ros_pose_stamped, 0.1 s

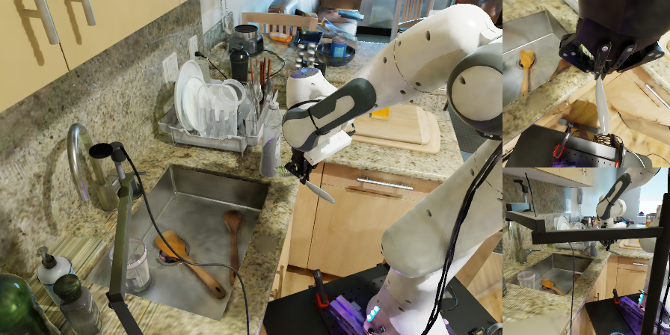R 393 80 272, 0 -10 -99, 27 -96 10, 6. Camera -304 493 961, 73 -26 -63, -33 -94 0
pose: {position: {x: 0.3931, y: 0.0795, z: 0.2721}, orientation: {x: 0.990, y: 0.134, z: -0.009, w: 0.050}}
gripper: {position: 0.0057}

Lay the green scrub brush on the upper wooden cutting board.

pose: {position: {x: 0.4132, y: -0.0009, z: 0.2781}, orientation: {x: 0.974, y: 0.224, z: 0.010, w: 0.042}}
gripper: {position: 0.0003}
